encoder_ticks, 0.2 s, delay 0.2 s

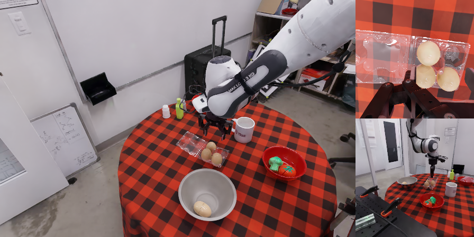R joints -4 53 1 -90 -4 144 -111, 690 -35 115, 1 -1 -100, -93 -36 0, 69. Camera 302 498 743, 59 -51 -63, -69 -72 -5
1999,2650,2059,1027,2001,3683,790,69

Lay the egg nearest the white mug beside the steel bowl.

1990,2693,2069,1091,1993,3654,755,69
